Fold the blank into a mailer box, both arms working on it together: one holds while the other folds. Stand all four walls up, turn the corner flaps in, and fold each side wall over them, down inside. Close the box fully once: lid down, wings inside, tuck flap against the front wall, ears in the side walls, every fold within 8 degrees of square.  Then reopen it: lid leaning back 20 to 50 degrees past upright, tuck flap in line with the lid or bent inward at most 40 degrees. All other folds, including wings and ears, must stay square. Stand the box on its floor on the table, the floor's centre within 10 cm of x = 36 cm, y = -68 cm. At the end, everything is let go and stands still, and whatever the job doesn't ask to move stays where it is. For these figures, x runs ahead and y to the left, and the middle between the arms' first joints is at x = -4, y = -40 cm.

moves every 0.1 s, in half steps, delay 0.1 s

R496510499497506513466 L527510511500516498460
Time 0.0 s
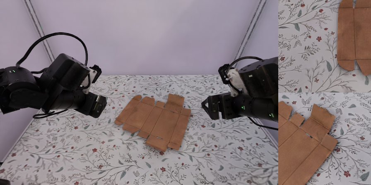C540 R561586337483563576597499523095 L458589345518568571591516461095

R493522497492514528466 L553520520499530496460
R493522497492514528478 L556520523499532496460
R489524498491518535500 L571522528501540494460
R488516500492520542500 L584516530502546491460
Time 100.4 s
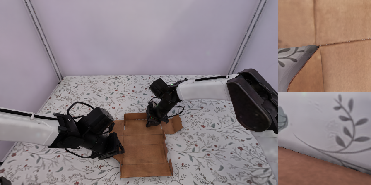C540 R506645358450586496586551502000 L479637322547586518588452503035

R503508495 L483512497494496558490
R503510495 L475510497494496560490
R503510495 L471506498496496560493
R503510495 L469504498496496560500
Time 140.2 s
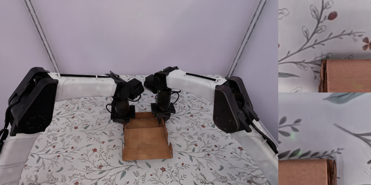C540 R523643360500600490600501504015 L480640359499599517600500505008

R504506501498498500495
R498506502
R498506502
R498506500
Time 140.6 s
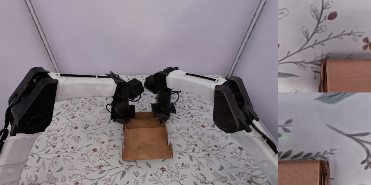C540 R524643360501600490600499505008 L480640359499599517600500505008

R498506498
R496506499
R496506499
R496506499
R496506499
R496506499
R496506499
R496506499
R498506498
R498506498
R498506500
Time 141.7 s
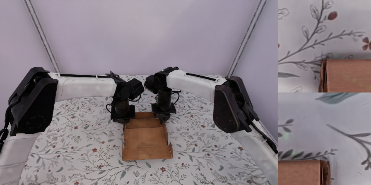C540 R524643360501599490600500505008 L480640359499599517600500505008

R498506500 L495500495498500502533
R498506500 L490502490497500505533
R498506500 L487470486495500505523
R498506500 L483436485495500507500
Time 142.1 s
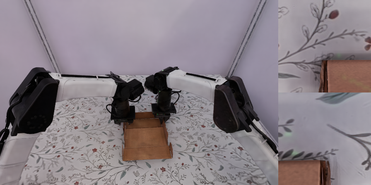C540 R524643360501599490600500505008 L480641359498599516600501505040

R498506500 L485416487495500505500
R498506500 L498390498
R498506500 L503378504505500497500
R500506500 L501380504505500497500
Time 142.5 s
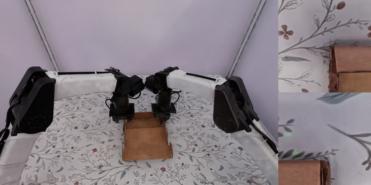C540 R524643360500599490600500506008 L479632358496599513600504505040

R500506500 L501404504507502494500
R500506500 L504418507509502494500
R500500502 L495436507509502492500
R501496504502504500500 L490440510510502490500
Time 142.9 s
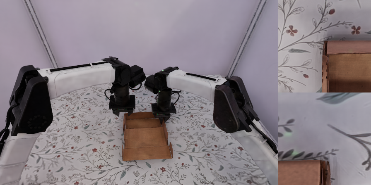C540 R524643360500599489600500505008 L480624359497599514600503505040

R507494503502512502500 L484442511512502479500
R511492502505518503500 L478438511514500471500
R525492495505530503500 L473430510517500462500
R540492488504542501500 L483424516521498453500
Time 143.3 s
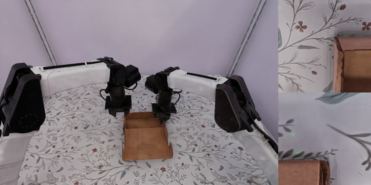C540 R524643360498600491600503503008 L475624358501599512600498507040

R555492479502550498500 L487426517522498449500
R568492472499554494500 L489434515522498449500
R577492466496554491500 L498436509522498449540
R584492462493556487500 L505434503523498450540
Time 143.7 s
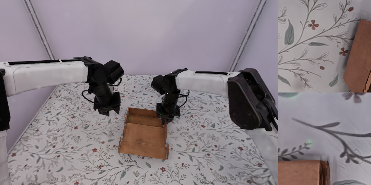C540 R528643358489599494598510483008 L468621357518597516597480511055

R588490460492556483500 L527434501524498448540
R592490459492556481500 L543434499524496448516
R592490459492556481500 L553438501524494446510
R594488458492556481500 L558440504522492447500
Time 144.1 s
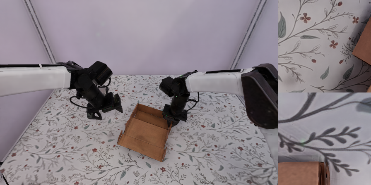C540 R534644354485599494592511462008 L469619354534592521592463512095

R592488461492556479500 L562440504522492447500
R592488461494556479500 L564436505523492444500
R588486463494556479500 L568434502523494444500
R588486463494556479500 L568432502523494444500
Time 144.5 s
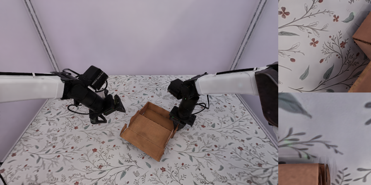C540 R541644350484599494581510442008 L474620352548584526584447515095

R585486468494556479500 L568430504525494442500
R584486471496556480500 L569428506525494442500
R582486471496556480500 L566428505525496442500
R582484471496556480500 L569424508527496441500
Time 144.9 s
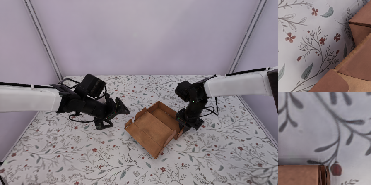C540 R546644348483598495568508427008 L479621350559575530574435517095

R579484476498556480500 L567424509526496439500
R577484476498556480500 L565422509528496439500
R574484481498554480500 L564424511528496437500
R572484483498552480500 L562432512526496439500
